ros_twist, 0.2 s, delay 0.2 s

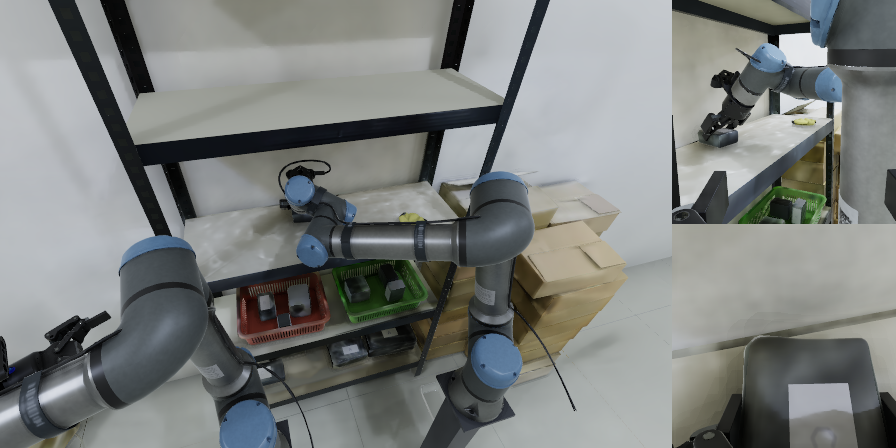R 606 59 25, 69 -14 -71, -20 -98 0, 76. L 161 511 149, 41 -91 7, -91 -41 0, 88. Camera -303 205 729, 73 -21 -65, -27 -96 1

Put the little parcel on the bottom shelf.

right_twist: {linear: {x: -0.133, y: 0.012, z: 0.081}, angular: {x: 0.05, y: 0.07, z: 0.07}}
right_gripper: {position: 0.036}
left_twist: {linear: {x: 0.000, y: 0.000, z: 0.000}, angular: {x: 0.00, y: 0.00, z: 0.00}}
left_gripper: {position: 0.088}
